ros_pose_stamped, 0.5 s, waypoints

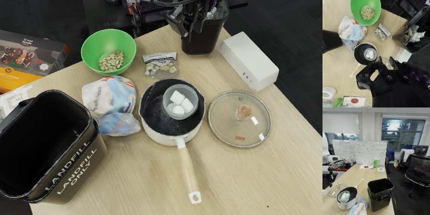R 495 -57 228, -1 3 -100, -52 85 3, 35. Camera 848 -225 632, -43 12 -89, 27 96 0
pose: {position: {x: 0.4951, y: -0.0566, z: 0.2281}, orientation: {x: 0.270, y: -0.963, z: -0.016, w: 0.002}}
gripper: {position: 0.0348}

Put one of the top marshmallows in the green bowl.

pose: {position: {x: 0.5513, y: -0.0985, z: 0.1068}, orientation: {x: 0.307, y: -0.952, z: 0.001, w: 0.001}}
gripper: {position: 0.0354}
